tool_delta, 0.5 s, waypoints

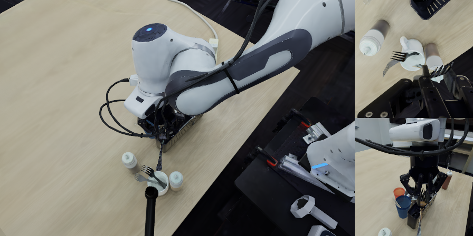R -41 651 271, 3 97 -24, 100 -1 8, 26. Camera 921, 0 89 45, 100 0 0

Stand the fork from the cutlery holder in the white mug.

R480474541498499482475
